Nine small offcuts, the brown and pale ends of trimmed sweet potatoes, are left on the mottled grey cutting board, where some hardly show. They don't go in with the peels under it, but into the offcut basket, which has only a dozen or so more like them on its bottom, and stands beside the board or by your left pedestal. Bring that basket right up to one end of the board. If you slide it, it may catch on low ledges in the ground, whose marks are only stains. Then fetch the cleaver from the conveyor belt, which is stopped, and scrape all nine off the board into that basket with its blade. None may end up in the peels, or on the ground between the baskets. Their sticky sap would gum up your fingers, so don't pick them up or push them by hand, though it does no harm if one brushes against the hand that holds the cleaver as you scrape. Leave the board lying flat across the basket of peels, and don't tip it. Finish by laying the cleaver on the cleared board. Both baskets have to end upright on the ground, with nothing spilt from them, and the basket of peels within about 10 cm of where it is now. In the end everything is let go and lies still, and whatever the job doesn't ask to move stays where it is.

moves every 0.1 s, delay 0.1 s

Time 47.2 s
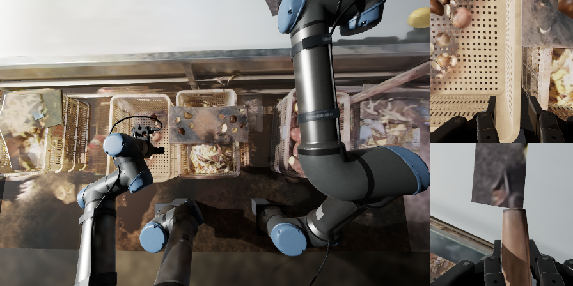C583 R568639386486594532590498544030 L421697264500600500600500504036

R472494479506481495490
R467494472508477494490
R464494465510474492490
R463496458511472491490
R463499452512471490490
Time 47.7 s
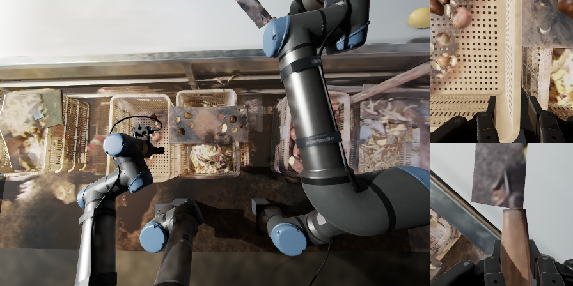C583 R555636375484591538571484568030 L421697264500600500600500504036

R463502446512469490490
R466505440513468489490
R470508436513468489490
R474513432514468488490
R479517432514470488490
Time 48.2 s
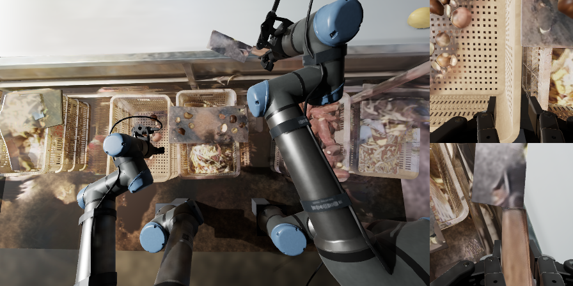C583 R538638346478586547522458588030 L421697264500600500600500504036

R483519432514471488490
R488521435513473489490
R492522439512475490490
R496523444512478491490
R498521451510481492490
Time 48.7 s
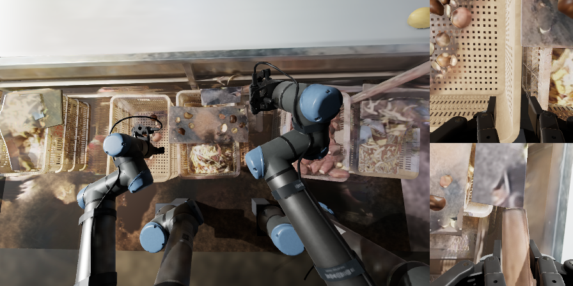C583 R532646320472580552481442579030 L421697264500600500600500504036

R499518461509484494490
R500514472506488495490
R501510482504493497490
R500505492501497498490
R500502498
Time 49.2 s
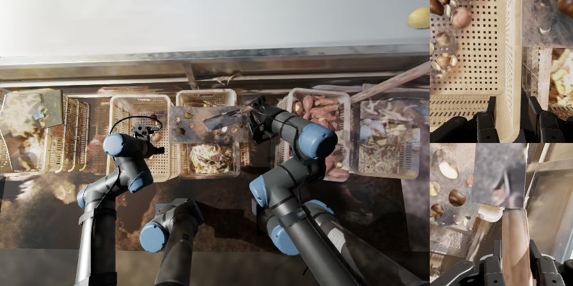C583 R532652305468577555461436567030 L421697264500600500600500504036

hold
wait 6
L501499502
L502497505500498499500
L505494510499495498500
L508490515498493497500
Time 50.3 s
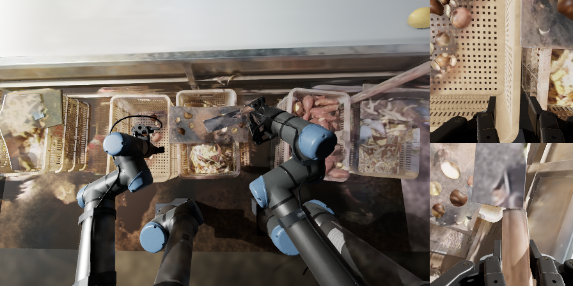C583 R532653305468577555461436567030 L421696265502600499600499506036

L512487520497491496500
L515484524496489495500
L518482527494487494500
L521479530493485494500
L525477532491483494500
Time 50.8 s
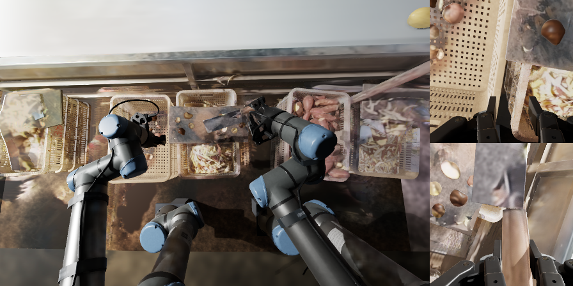C583 R532653305468577555461436567030 L427690274509599494597493522036

L529476534490482494500
L533476535488481495500
L536475534487480496500
L540474534486478497500
L543474533485478497500
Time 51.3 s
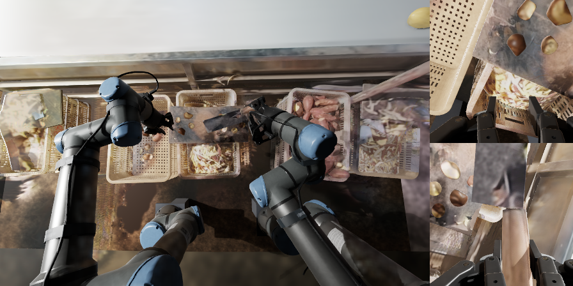C583 R532653305468577555461436567030 L441679289520596480586493551036

L546475531483478499500
L549475529481478500500
L551476526481478502500
L553477523480479503500
L553478519480480505500
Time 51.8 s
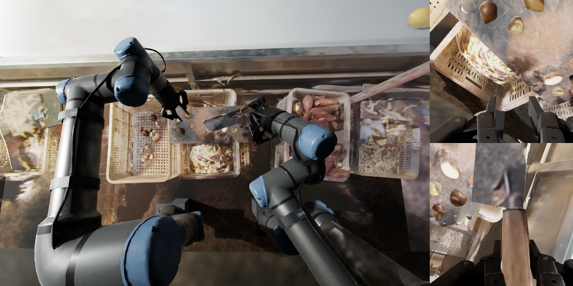C583 R532653305468577555461436567030 L465667303531587462560513579036

L554479516479481506500
L553481513480481508500
L552483510480483508500
L550485506481484509500
L547486503482486509500
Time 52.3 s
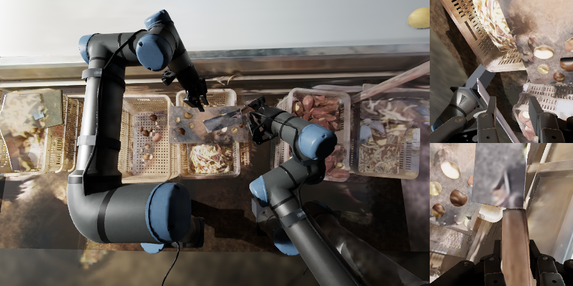C583 R532653305468577555461436567030 L486659308534577446535542583036

L544488501484487510500
L539490500485489510500
L535491498487490509500
L530493497489492508500
L524495497491493506500
